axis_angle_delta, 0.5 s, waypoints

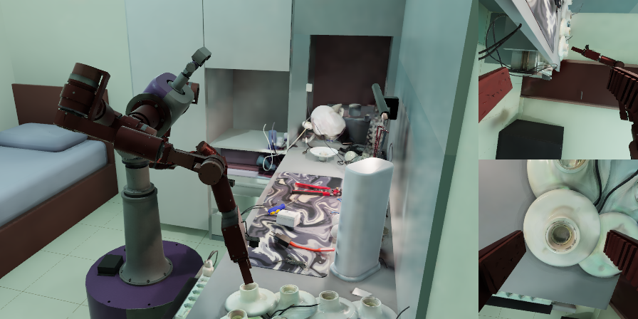R 549 -734 106, 30 -12 -95, 12 -98 16, 73. L 411 -196 77, 26 -95 -15, 8 -13 99, 92. Base. Camera 625 -1655 754, -10 93 -34, 99 10 0

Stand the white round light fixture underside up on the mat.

right position: 0.4 -0.3 -0.7; rotation: -0.14 -0.90 -0.41 0.4; gripper: 8.0
left position: 0.0 0.0 0.0; rotation: -0.59 0.01 -0.81 0.1
base: 0.0 0.0 0.0
